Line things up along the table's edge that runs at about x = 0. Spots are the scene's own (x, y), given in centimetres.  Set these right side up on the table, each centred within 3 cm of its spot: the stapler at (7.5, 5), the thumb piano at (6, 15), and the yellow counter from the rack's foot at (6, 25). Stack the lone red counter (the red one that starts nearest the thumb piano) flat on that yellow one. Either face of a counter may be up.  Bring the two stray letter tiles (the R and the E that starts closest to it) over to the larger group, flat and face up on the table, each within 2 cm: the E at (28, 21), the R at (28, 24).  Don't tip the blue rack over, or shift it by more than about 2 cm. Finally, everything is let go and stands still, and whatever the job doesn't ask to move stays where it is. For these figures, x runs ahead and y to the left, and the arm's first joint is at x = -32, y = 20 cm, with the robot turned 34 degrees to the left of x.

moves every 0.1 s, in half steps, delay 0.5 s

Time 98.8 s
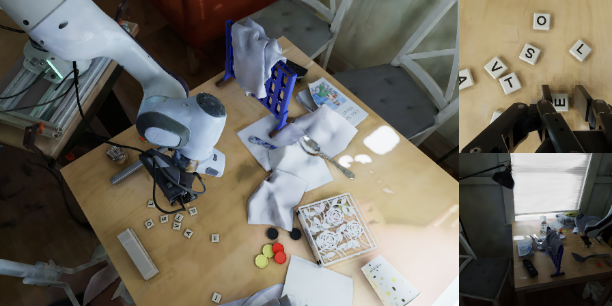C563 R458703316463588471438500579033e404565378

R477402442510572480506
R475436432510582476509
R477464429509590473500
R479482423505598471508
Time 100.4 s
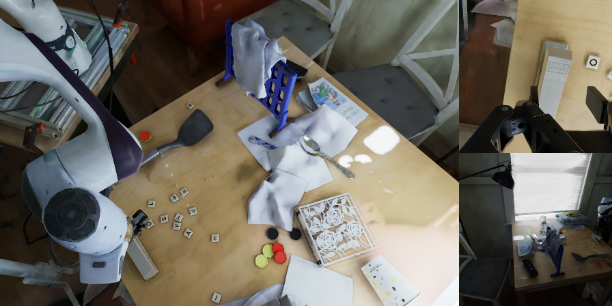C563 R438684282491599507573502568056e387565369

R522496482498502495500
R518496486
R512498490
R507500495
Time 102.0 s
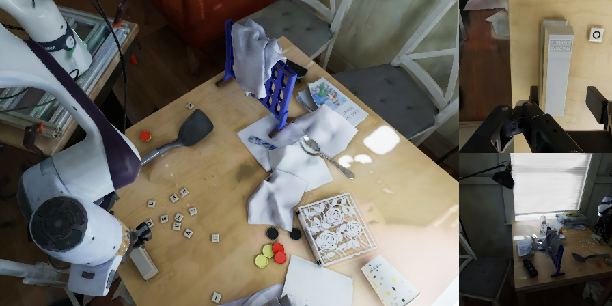C563 R441683278496600504580501561056e388567368

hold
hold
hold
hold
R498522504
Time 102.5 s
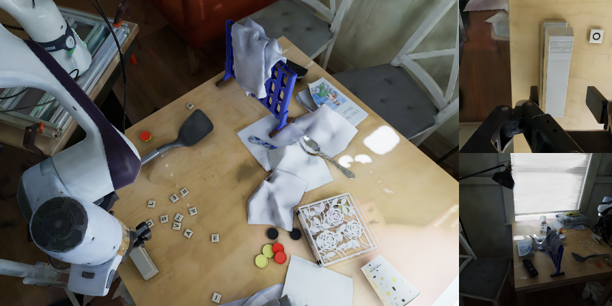C563 R441684278496600505580501561056e388567368

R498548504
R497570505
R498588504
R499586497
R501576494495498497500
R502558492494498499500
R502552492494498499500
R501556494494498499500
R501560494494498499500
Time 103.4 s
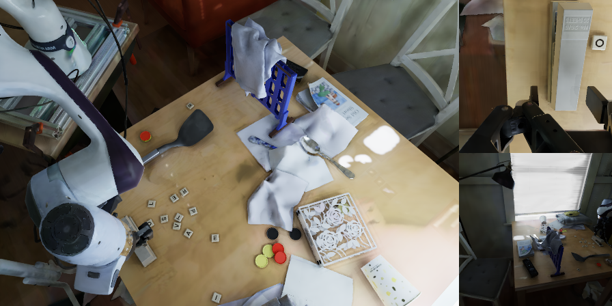C563 R441691280495600508580499560056e389569367

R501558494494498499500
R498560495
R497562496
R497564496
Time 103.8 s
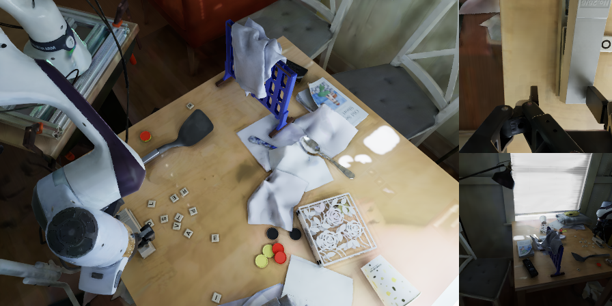C563 R441695280496600507580499561056e389571366

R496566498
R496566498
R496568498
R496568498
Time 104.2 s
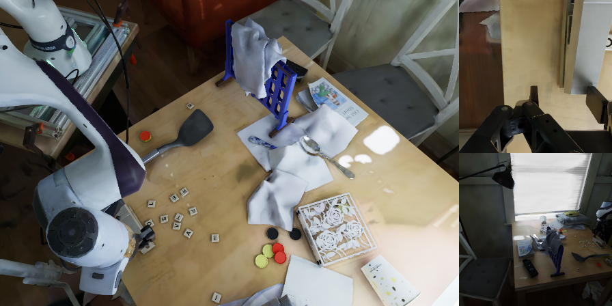C563 R441695280497600507579499561056e389571366

R496568498
R496568498
R496568498
R496568498
R496568498
R496568498
R496568498
R496568498
R499512506
R501456512
R495450547
R488448583
R467462609
R450478620
R445488604
R446492587
R462492559496504498500
R479492539495504497500
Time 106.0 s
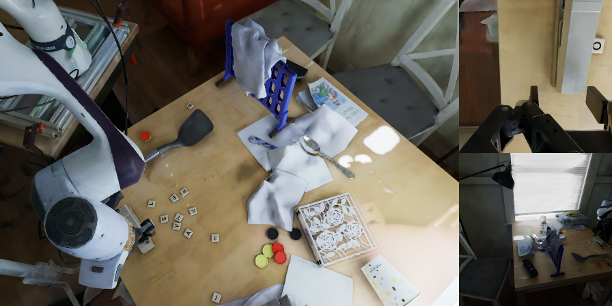C563 R441690285496600506578499562056e388565369

R493492523495504497500
R499494515495504497500
R503494512495504497500
R501496512495504497500
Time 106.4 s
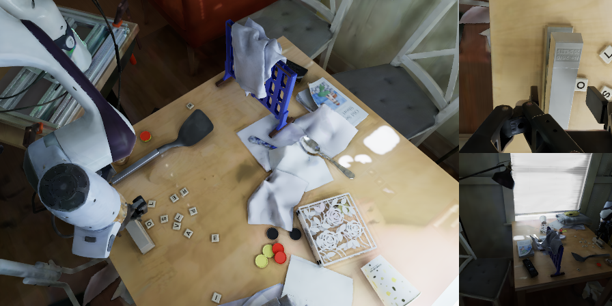C563 R434689297495600507578500563056e385557375

R501496512
R498496508
R496496503
R496498498
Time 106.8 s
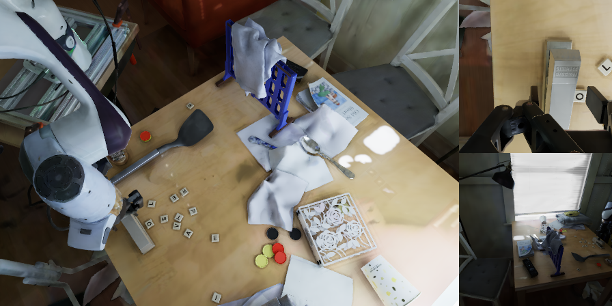C563 R433689298495600507578500562056e384555377

hold
R500502496
R502502496
R502502496
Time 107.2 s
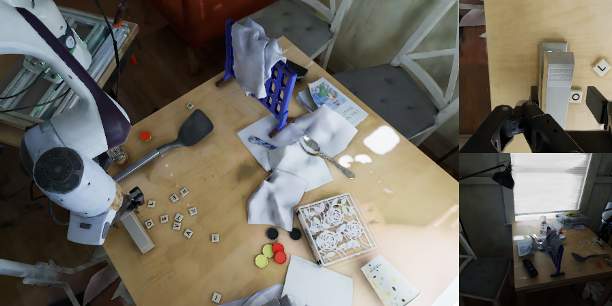C563 R433688300496600505579500561056e384553378

R502502496
R500502496
R500502496
R500502496
R500502496
R502502496
R502502496
R502502496
R502502496
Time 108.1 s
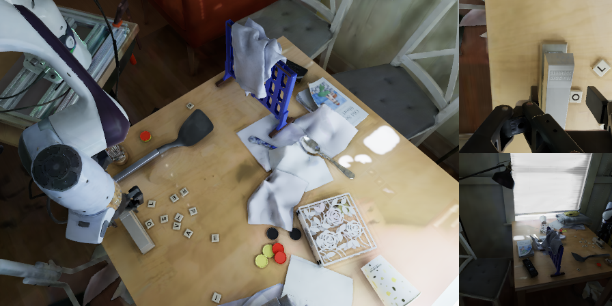C563 R433688300496600505579500561056e383553378

R502502496
R501502498
R501534498
R501564498
R502574496
R500574496
R501558494
R502542492
R502526492
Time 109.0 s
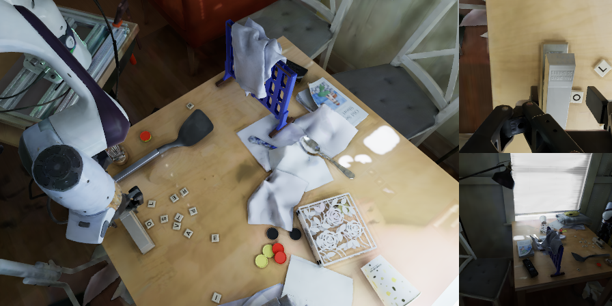C563 R433689300496600505579501561056e383554377

R502518492
R501514494
R501512494
R500512496
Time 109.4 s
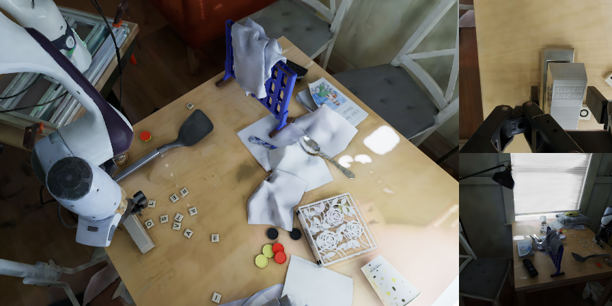C563 R433700301496600506579499561056e384558373

R500512496
R500512496
R500510496
R501510494
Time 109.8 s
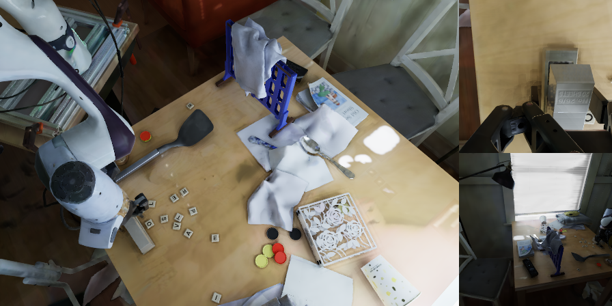C563 R433702300496600506579499561056e385560372

R501508494
R501506494
R498506495
R498506495
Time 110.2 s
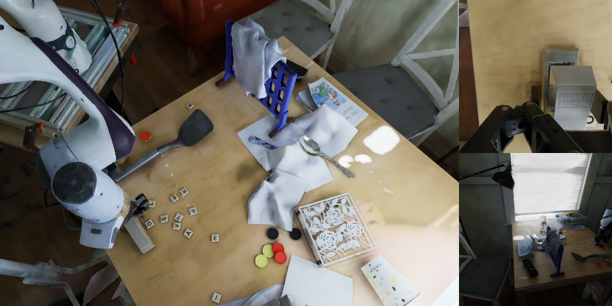C563 R433703301496600506579499561056e385561372

R499504497
hold
hold
hold
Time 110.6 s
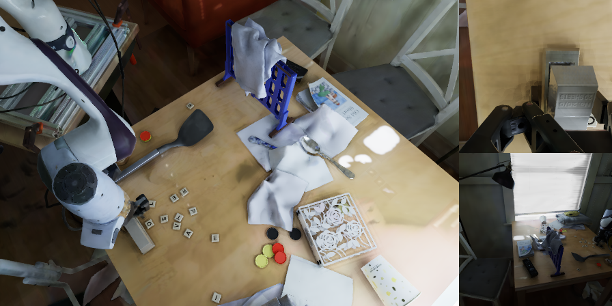C563 R433703300496600506579499561056e385561371

hold
hold
hold
hold
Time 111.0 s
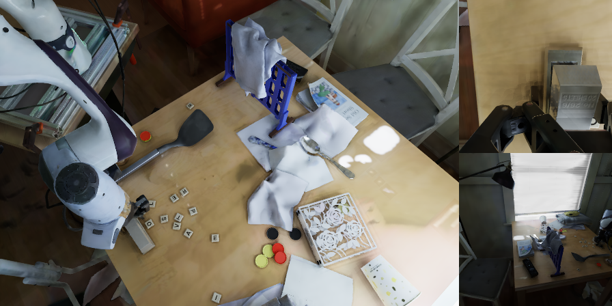C563 R433704300496600505579500561056e386561371

R500500500501500498460
R500500500501500498460
R500500500501500498460
R499502502500500500460
R498504504500500500463
R498504504500500500463
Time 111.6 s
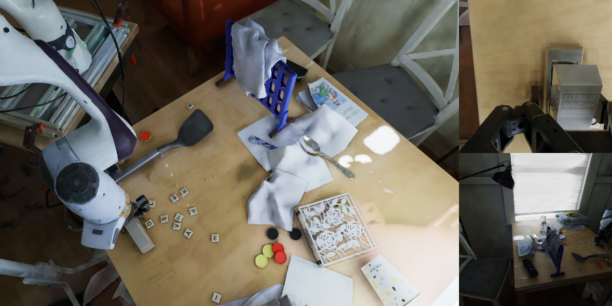C563 R433704300496600505579501561053e386561371

R498504504500500500463
R498504504
R498504504
R498504504
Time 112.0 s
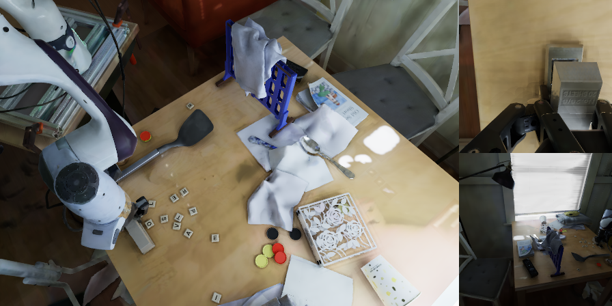C563 R433703299496600504579501561037e386561371

R498504504
R498486504
R499470502
R499460502
R499450502
R499450502
R501450503
R502454505
R501456507
R499462511
R497474510
R497486510
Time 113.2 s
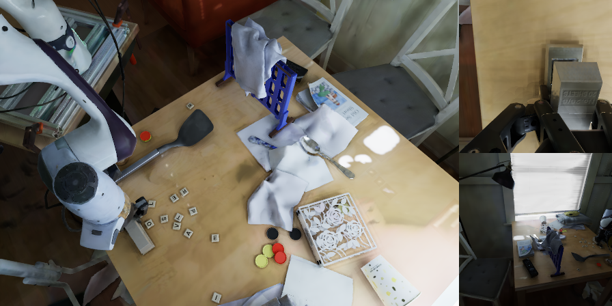C563 R433703299496600504579501561037e386561372

R498498508
R500506504
R500508500
R502506496
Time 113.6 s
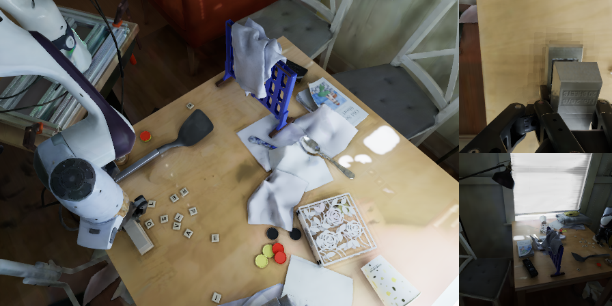C563 R434698298496600503579501561037e385559373

R503504493
R503504493
R505504494
R505504494
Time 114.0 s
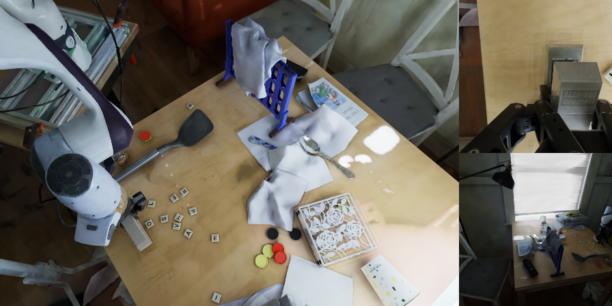C563 R433697300495600504579501561037e385557375

R505504494
R505504494
R505504494
R505504494
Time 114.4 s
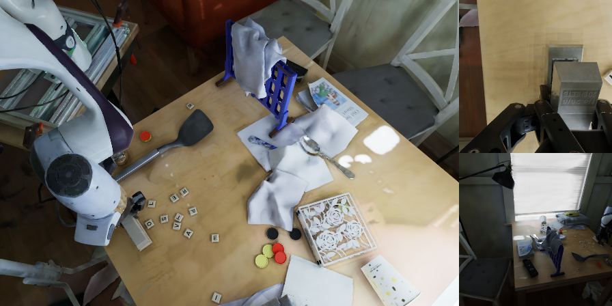C563 R433697300495600505579501561037e385557375

R505504494
R505504494
R503504495
R502504496
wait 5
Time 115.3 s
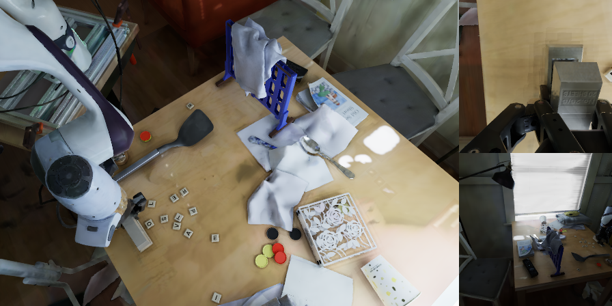C563 R433697300496600504579501561037e385557374

R487492518498500504490
R474484534494500508490
R452476563492500512490
R429468590488500516490
R408464611488500516490
R396462623489502513490
R390466625493502510490
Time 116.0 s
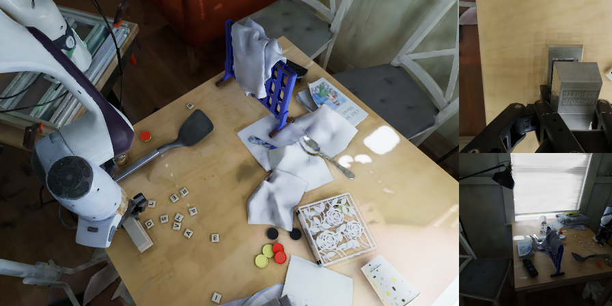C563 R433698300496600504579500561037e385557374

R388470621495502506490
R389474613496502505490
R394478604
R397480592
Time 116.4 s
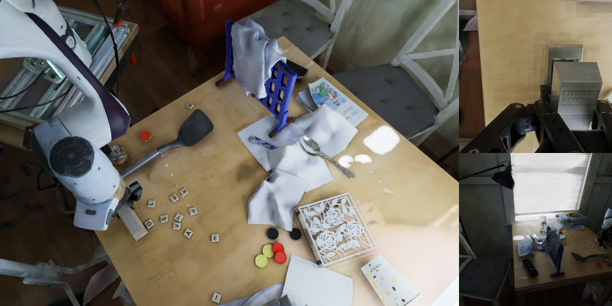C563 R426697310492600501578506562037e384551380

R403482582497498501490
R410492570
R417500562
R439514548
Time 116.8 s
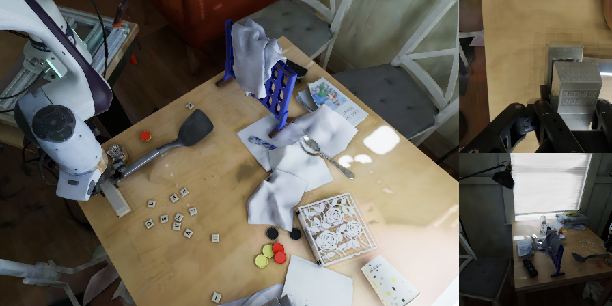C563 R413696325490600502579507561037e380543388

R458524535
R475520524
R488516516
R494514513
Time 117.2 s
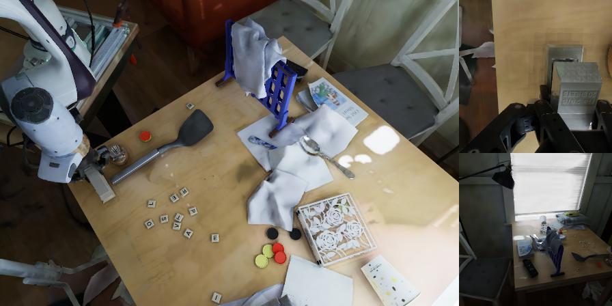C563 R401698334491600502579506561037e376540393

R497510512
R496506509
R496504509
R494504508
